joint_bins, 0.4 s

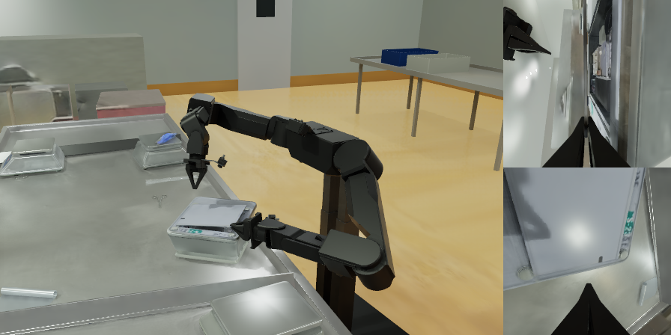R joints -105 48 94 -106 -42 69 32, 514 -168 225, 25 28 -93, 63 68 37, 0. L joints 48 -49 -82 122 -33 2 -11, 462 23 142, 47 -88 -8, -6 5 -100, 4. Torso joints 120. Base. Camera 1083 1244 843, -46 -82 -34, -87 49 0

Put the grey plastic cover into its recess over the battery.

128 128 128 128 128 128 128 0 129 128 129 128 129 128 129 41 128 128 128 128
